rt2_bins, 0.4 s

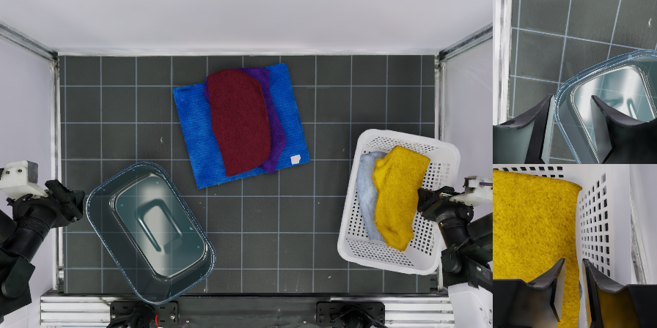R 372 -485 76, 70 -16 -70, -23 -97 -1, 21. L 379 405 192, 59 9 -80, 17 -99 1, 42. Camera 462 1 807, -2 0 -100, 0 -100 0

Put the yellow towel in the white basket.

0 128 127 128 127 127 127 190 128 128 128 128 128 128 128
